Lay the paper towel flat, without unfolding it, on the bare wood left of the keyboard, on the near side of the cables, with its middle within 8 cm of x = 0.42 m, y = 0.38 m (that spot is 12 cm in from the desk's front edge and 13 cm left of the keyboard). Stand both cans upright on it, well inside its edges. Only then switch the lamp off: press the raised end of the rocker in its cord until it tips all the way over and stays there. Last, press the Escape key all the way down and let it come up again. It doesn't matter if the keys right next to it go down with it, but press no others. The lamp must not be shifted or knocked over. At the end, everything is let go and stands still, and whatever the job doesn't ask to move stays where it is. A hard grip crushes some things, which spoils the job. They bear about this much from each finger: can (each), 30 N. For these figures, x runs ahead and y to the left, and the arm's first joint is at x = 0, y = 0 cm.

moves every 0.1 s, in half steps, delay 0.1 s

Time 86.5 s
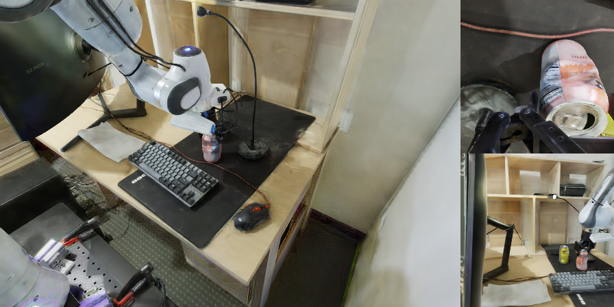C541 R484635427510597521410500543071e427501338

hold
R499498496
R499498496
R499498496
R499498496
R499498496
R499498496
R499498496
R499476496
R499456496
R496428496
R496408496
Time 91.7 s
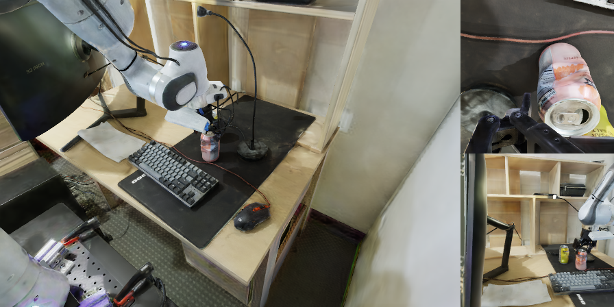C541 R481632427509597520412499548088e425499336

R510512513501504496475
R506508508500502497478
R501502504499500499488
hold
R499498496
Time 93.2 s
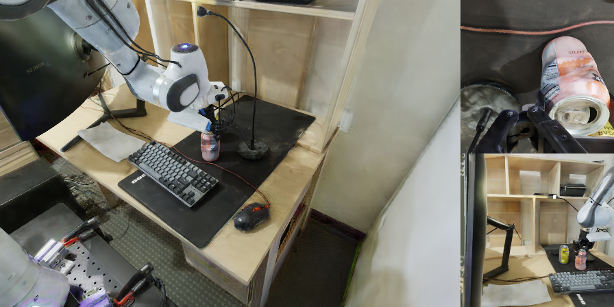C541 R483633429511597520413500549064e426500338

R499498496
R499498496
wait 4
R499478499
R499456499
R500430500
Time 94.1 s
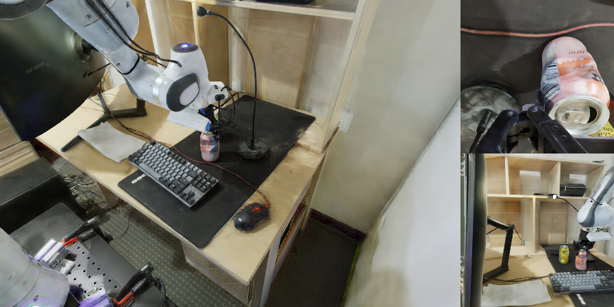C541 R482633428511597519413500549064e425500338

R500412500
R499416501
R497430503
R494458503
R493480504
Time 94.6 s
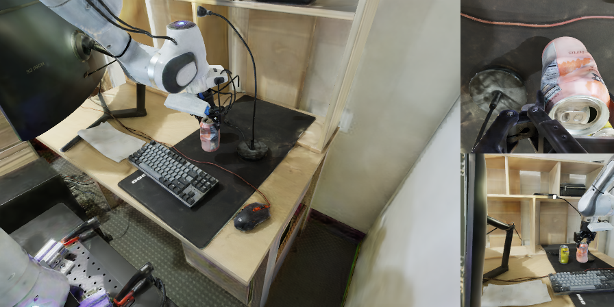C541 R483620428513597519413502549064e420495333

R494496506
R493502507
R494502508
R496500510506502503500
R497500508
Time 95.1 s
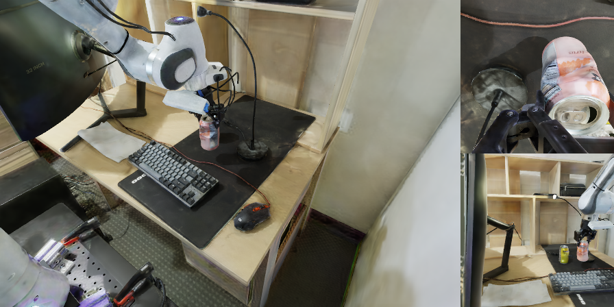C541 R483618427512598518413502549064e419494332

R500500508
R501500507
R503500506
R503500506
R503502503
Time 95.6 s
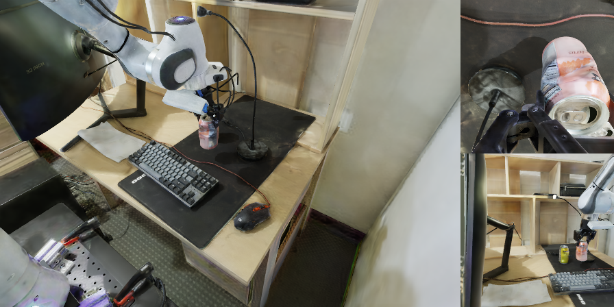C541 R482618428511597520413500550064e420494332

hold
hold
R483500506500496500500
R463496511500492500500
R436492518500488500500
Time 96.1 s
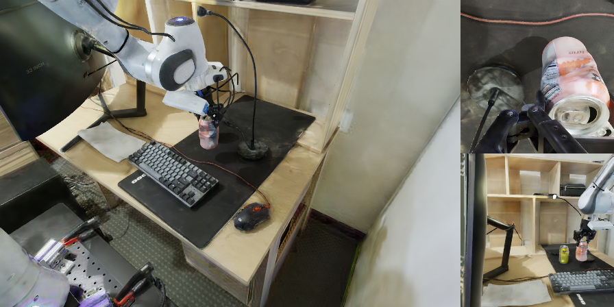C541 R482618429511597521413500549064e419494332

R417486521500486500500
R418482517499488499500
R414478515499488499500
R411476513499488499500
R407476514499488499500
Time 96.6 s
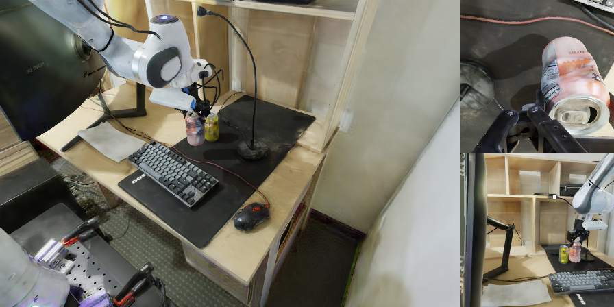C541 R467617434509597522408499540064e416493331

R401478514499488499500
R400478515499488499500
R400480515499488499500
R401482514499490499500
R401484514499490499500
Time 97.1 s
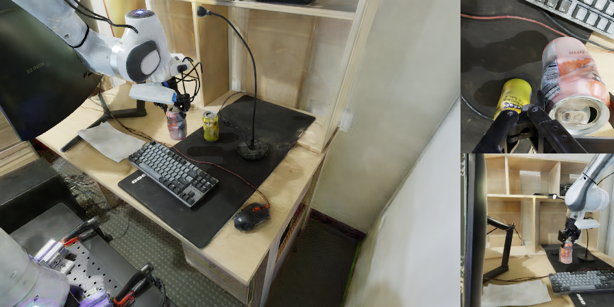C541 R449615439506597523404499529064e410491330

R402484515499490499500
R402486515497490497500
R404488517497490497500
R405490515497490497500
R407492514497490497500
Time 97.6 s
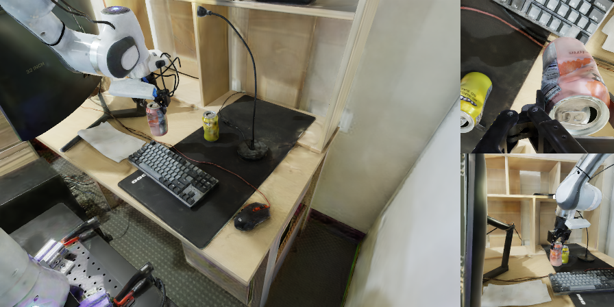C541 R432614443503597524402498520064e406490331

R407494514497490497500
R408496515497490494500
R408500515497490494500
R408502518497490494500
R408506521497488497500
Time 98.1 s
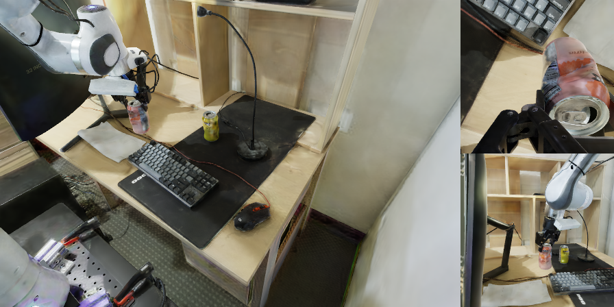C541 R413613447501597524401498510064e403490332

R408510524497488497500
R409514528497488497500
R409516534497490497500
R408516538499490499500
R408516541499490499500
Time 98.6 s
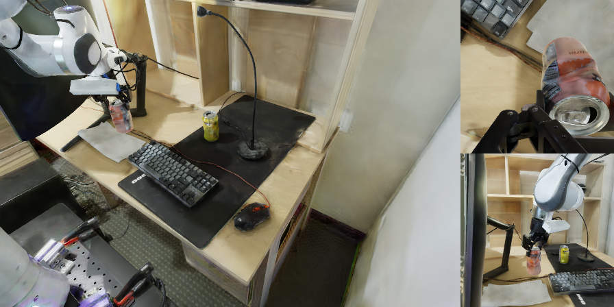C541 R394615450499597524400499498064e400491335

R408518541499490499500
R407518542497490497500
R407520542497490497500
R418518540497490497500
R435538534497494497500
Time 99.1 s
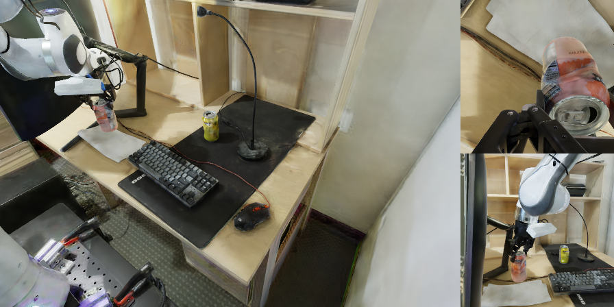C541 R376617455496597524401499488064e398494340

R455552528497496497500
R473552524
R489554523
R497552523500504494500
R501546521500506494500
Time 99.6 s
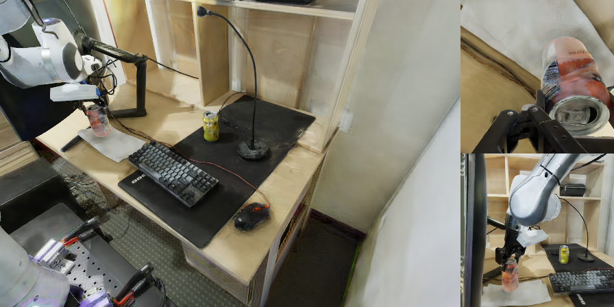C541 R370625456494597523401498484064e398498346

R503540520501506496500
R500534520501506496500
R501530518501504496500
R501522518501504496500
R501522518501504496500
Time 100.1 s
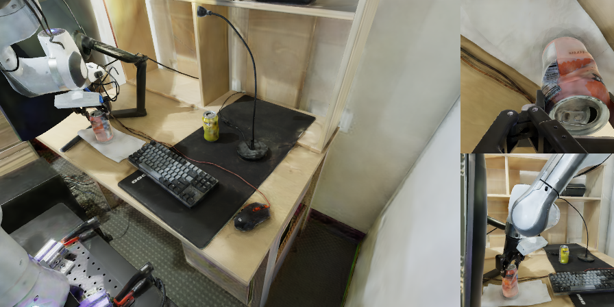C541 R370630456494597523401498485064e398500350

R503522517501504496500
R503524517500504494500
R501522516500506494500
R501516516500506494500
R500512517501506496500
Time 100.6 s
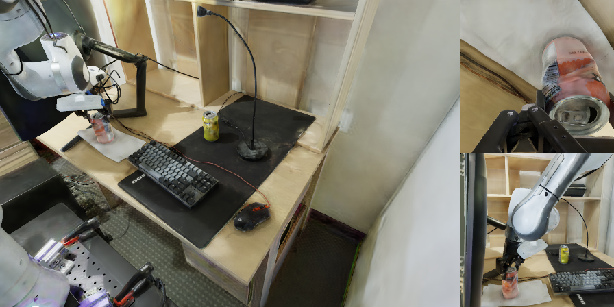C541 R370633456494597522401498484064e398502351

R501508516501504496500
R503506517501504496500
R504506516501504496525
R501506513501504496525
R500506508500504497523
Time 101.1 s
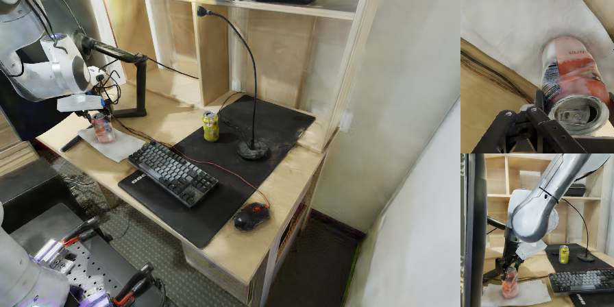C541 R370634458496597523401499486076e398502352

R499504504499502499513
hold
hold
R504498496
R504498496
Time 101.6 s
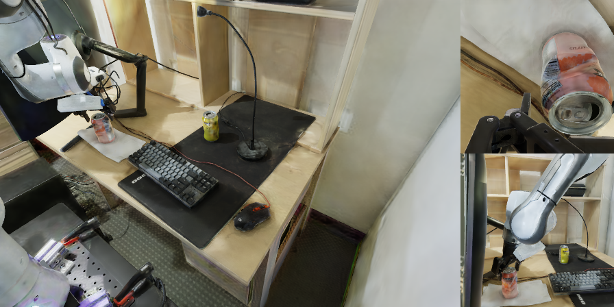C541 R370634459496597523401500486089e397503353

R503498494
R501498496
R501498496
R500498497
hold
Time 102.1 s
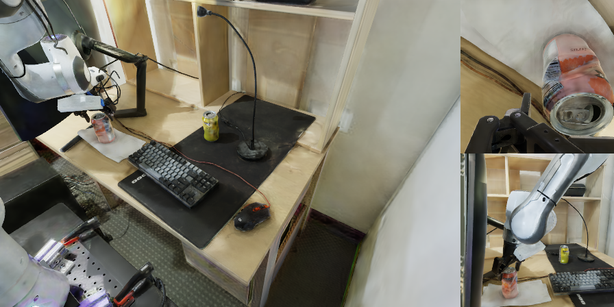C541 R370634458497597523401500487089e397503353

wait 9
R501498499
R504498499
R504498499
hold
hold
hold
hold
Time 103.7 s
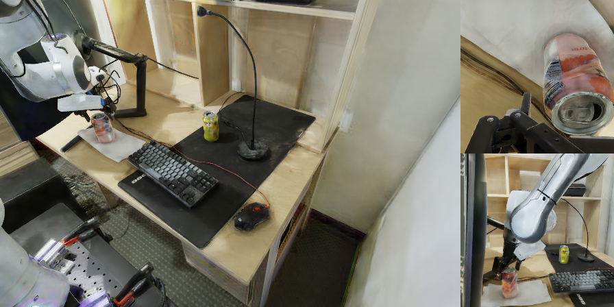C541 R370634458497597523401500487089e398502352

hold
R499480493
R500462489
R504426479
R507396470
R545392466500506500500
R581400462501512499500
R603434468501516499500
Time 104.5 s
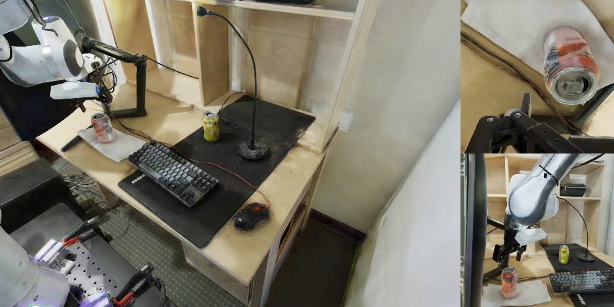C541 R372620457497597523401500488089e398497345

R609468473501518499500
R602490480501518501500
R569502487500512503500
R566504493503512503500
R572500499503514503500
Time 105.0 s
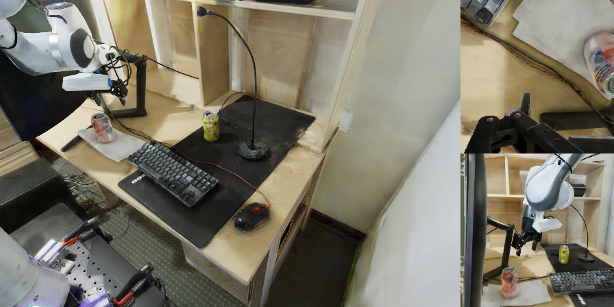C541 R391614453501597523400501499089e400492337

R585498500504516501500
R568496500504512501500
R572496501504512501500
R575494501504512501500
R586494501504516501500
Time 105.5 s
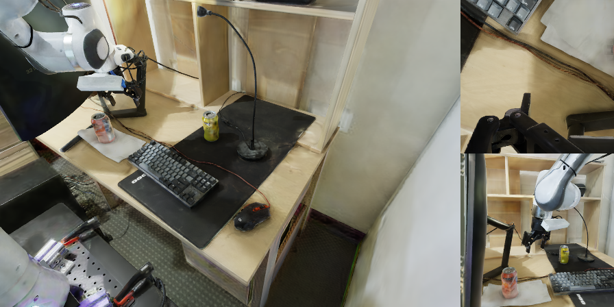C541 R406614452503597523400501508089e403492336

R568494503504512501500
R572496504504512501500
R575496507506514503500
R588494509506516503500
R571494511507512501500
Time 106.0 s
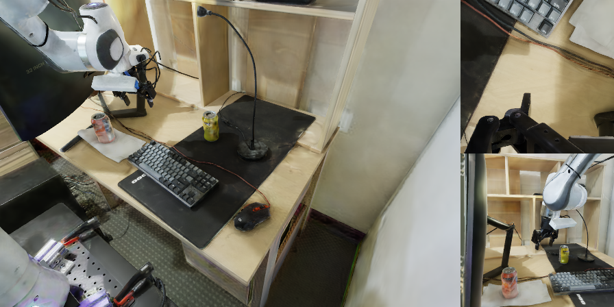C541 R420613451505597522401501517089e405492335

R575494513506512500500
R576496514506512500500
R588496517507514501500
R571498517506512503500
R575502518506512503500
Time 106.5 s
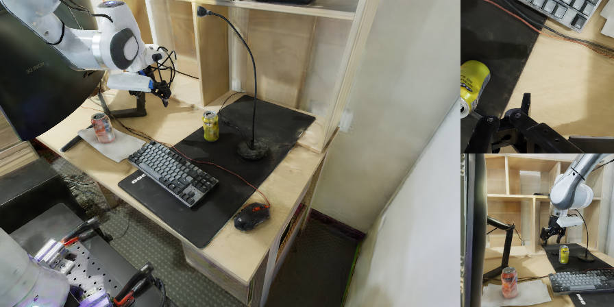C541 R434612450508597523403502525089e408492334

R579504520504514501500
R590506520504516501500
R572510521503512503500
R576512520503512503500
R581512521501514504500
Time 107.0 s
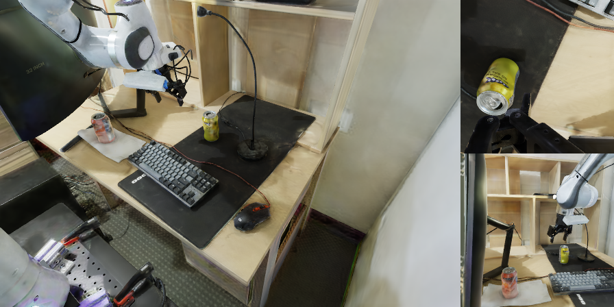C541 R449610449510597524406502534089e411493334

R592510521503516503500
R575510521503512503500
R578512521503512503500
R575516521501512504500
R578516521501512504500
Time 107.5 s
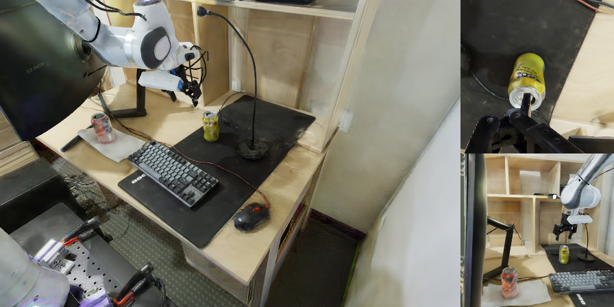C541 R463610449512596524409501541089e415495336

R566516521503510503500
R554528526501508501500
R541536527
R534540528
R531538528501504501500
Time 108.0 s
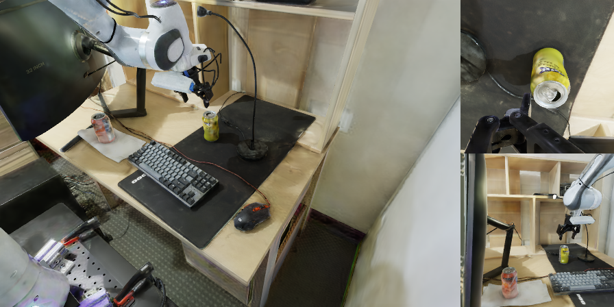C541 R471612449513596523411501546089e418497338

R530534527
R525526525
R521526524
R518528524
R517530525
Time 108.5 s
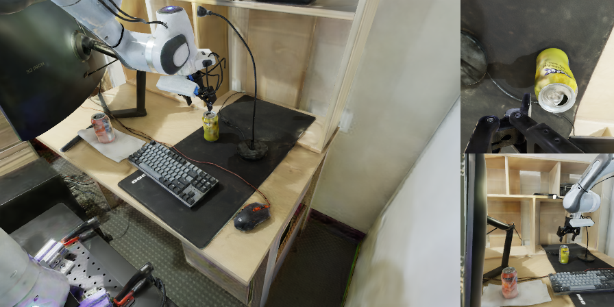C541 R473616450512597522412500547089e421500341

R517532525
R517526525
R517522525
R518516524
R517514523
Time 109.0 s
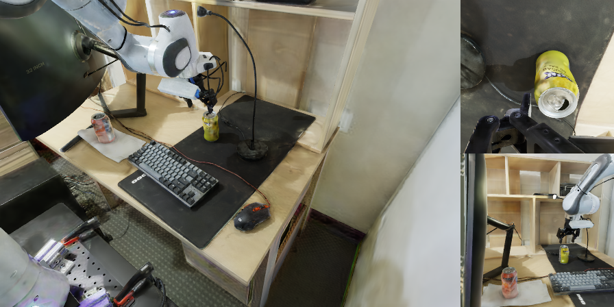C541 R474618451511597521412500547089e422501342

R517512523
R516514521
R511514520
R507512516
R501506510
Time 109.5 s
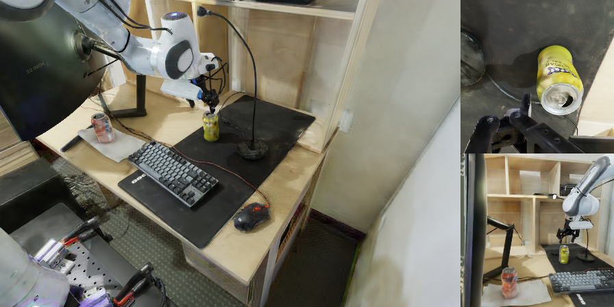C541 R475619452512596523412500548089e423502343

R500500506
R499496501
R500494497
R499496496
R499498493
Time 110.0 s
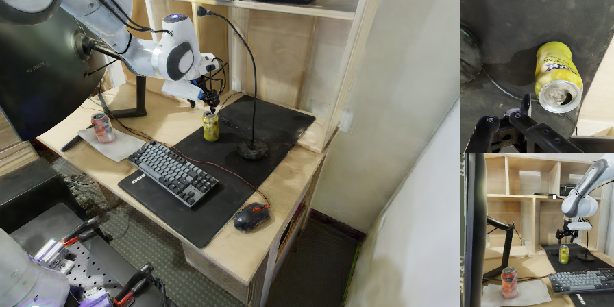C541 R476620454513596524412500547089e423503344

R499498493
R497498494
R497498494
R497498494
R497498494
R497498494
R497498494
R497498494
R497498494
R497498494
R499498496
R499498496
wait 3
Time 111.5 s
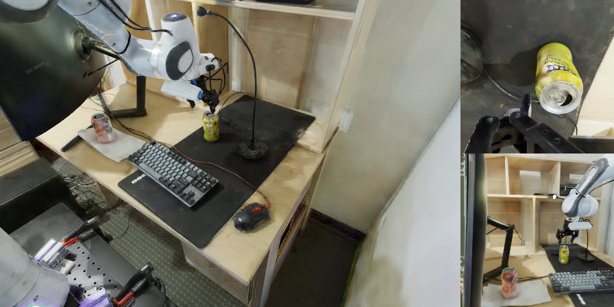C541 R475620453513596524412500547089e423503344

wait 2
R510510507500494500500
R517518514500490500500
R523532520500486500500
R525546528501486501500
R524556535503488503500
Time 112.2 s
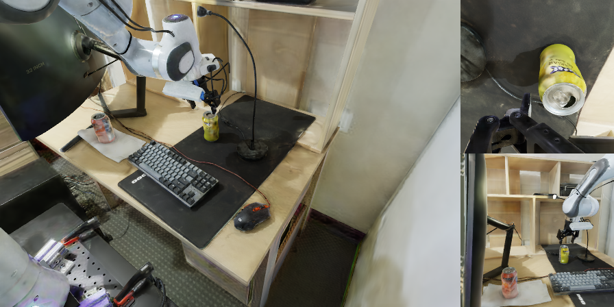C541 R477621452513596523410502543089e423503344

R520562542503492503500
R517562545506496503500
R516562547506498503500
R514556545507498501500
R514550542506498500500
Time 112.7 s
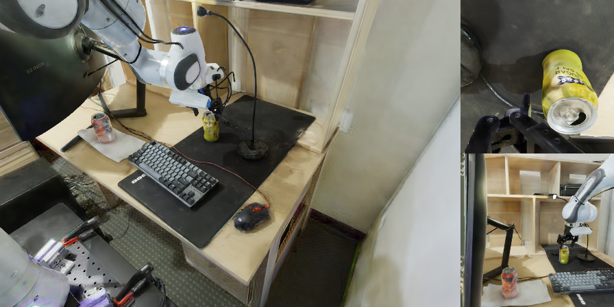C541 R479630454511597522408501540089e427509348

R513536538506498500500
R510524535
R510516533
R508510531
R507510530
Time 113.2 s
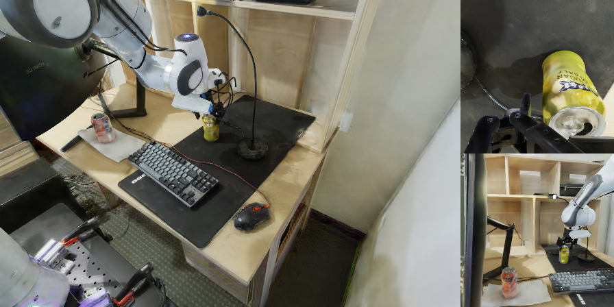C541 R479633455510597522408500540089e429512350

R506512528
R507512524504498499475
R506512517503500500475
R504508510501500499478
R503502503501500499488
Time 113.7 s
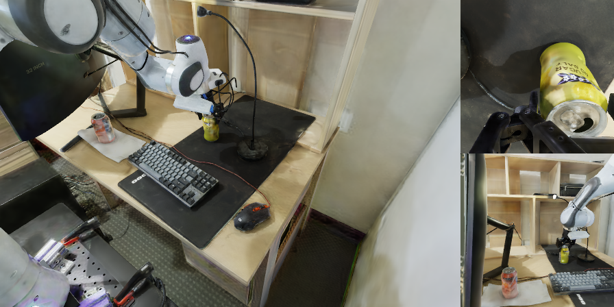C541 R480635459510596524408500539066e430514351

hold
R499498496
R499498496
R499498496
R499498496
R499498496
R499498496
R499498496
R499476496
R499456496
R497430494
R496408493
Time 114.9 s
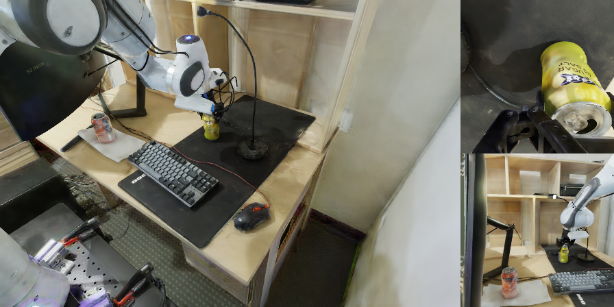C541 R481633460511596526408500539064e430514351

R493414487
R492424483496502504500
R490452482494502506500
R490476482494502506500
R489492483494502506500
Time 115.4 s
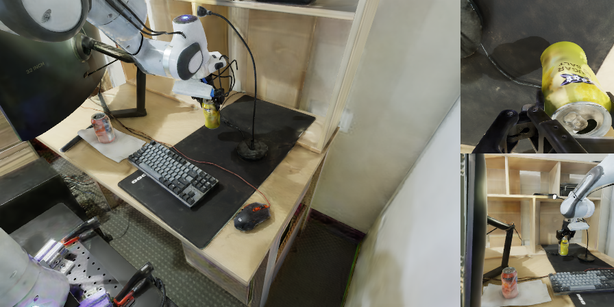C541 R482620461513596526408502539064e427508348

R489498486497502506500
R490498487497502506500
R490496487497502506500
R490494490
R492492492
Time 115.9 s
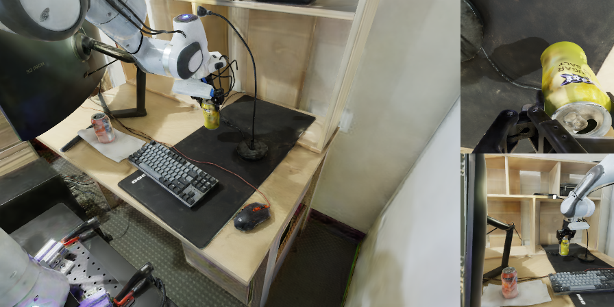C541 R481621460511596525408501540064e427508347

R494492494
R496496496
hold
hold
hold
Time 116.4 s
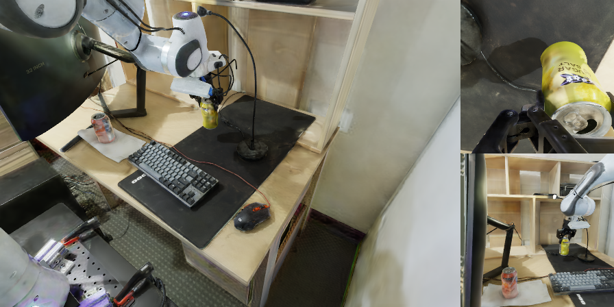C541 R480620459510596524408500540064e427507346

hold
hold
R503500503
R503500503
R503500503
R501500504
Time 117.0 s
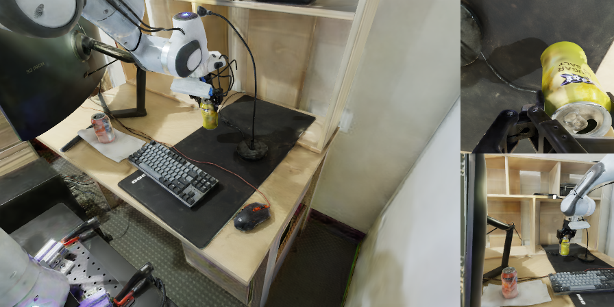C541 R480620459510596524408500540064e427507346

R501500504
R501500504
R501500504
R501500504
R501500504
R501500504
R480496500500496500500
R460492497500494500500
R432488491500492500500
R414482482500490500500
R407480474500488497500
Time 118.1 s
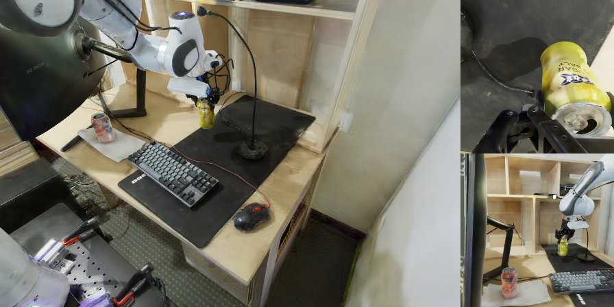C541 R473619460508596525407499536064e425505346

R402478470500488497500
R401480466500488497500
R400482465500488497500
R422486467500492497500
R422488467500492497500
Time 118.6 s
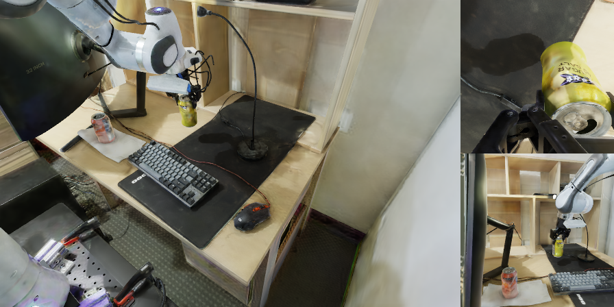C541 R456616457506596526404499528064e419500342

R419490467500492497500
R410490469500490497500
R425492473501494499500
R421494474501494499500
R418496472501494499500
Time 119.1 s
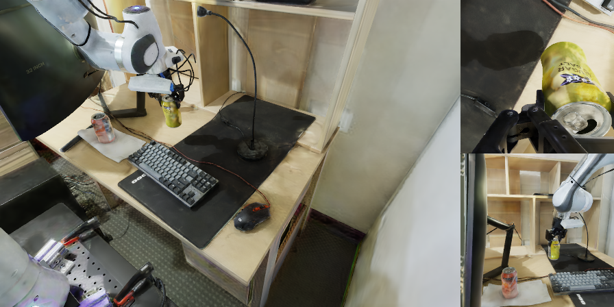C541 R442615454505597526402499521064e413495338

R408498470501492499500
R424498474
R421498474501496499500
R419500473501496499500
R411502473501494499500
